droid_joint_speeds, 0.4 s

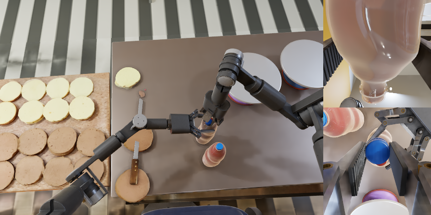R joints -18 80 36 -86 68 120 -69, 434 -145 337, -1 -1 -100, 71 70 -1, 26. L joints -115 -95 144 -71 -91 39 -103, 466 -180 219, 2 -98 -17, 100 2 0, 63. Camera 67 58 1326, 41 -1 -91, -5 -100 -1

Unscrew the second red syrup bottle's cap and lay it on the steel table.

[0.02, 0.06, 0.00, 0.00, 0.02, 0.04, 0.04, 1.00, 0.00, 0.00, 0.00, 0.00, 0.00, 0.00, 0.00, 0.70]
